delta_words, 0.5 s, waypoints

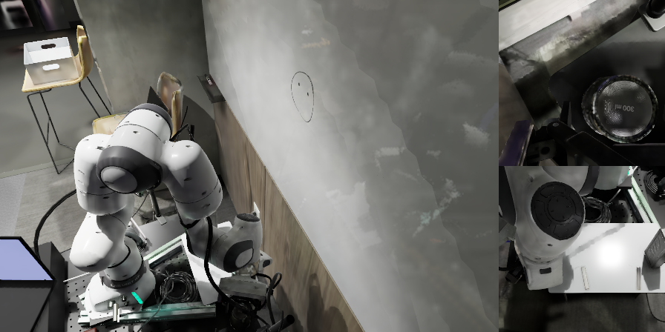R -27 1064 468, -7 91 -41, -99 -1 15, 89. Camera 1107, 0 67 74, 100 0 0

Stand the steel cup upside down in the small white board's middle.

R left 1 up 2 tipaway 0
